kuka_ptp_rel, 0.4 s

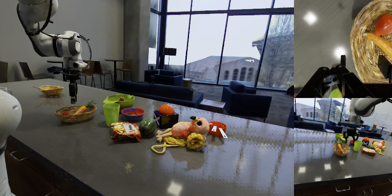R joints 8 9 19 -118 -5 120 77, 486 239 126, -11 -7 -99, 73 67 -12, 58. Camera -123 -466 387, 88 41 -26, 43 -90 4

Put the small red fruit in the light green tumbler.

PTP_REL {A1 2.29, A2 3.87, A3 0.03, A4 4.67, A5 -0.22, A6 -1.67, A7 6.17}
GRIP(58.5)
